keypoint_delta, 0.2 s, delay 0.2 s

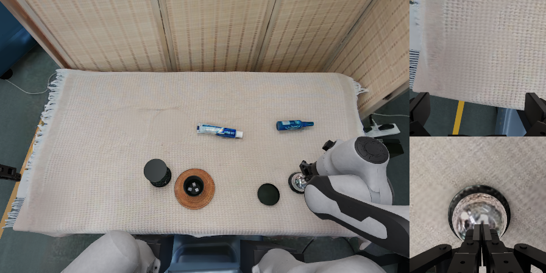R 366 790 155, 1 100 0, 78 -1 -63, 1. L -562 593 114, 0 100 0, 99 0 14, 85. Camera 876, -1 93 37, 100 1 0

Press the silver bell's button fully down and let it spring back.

R498514497501501497494501503 L500500500495500500504500501
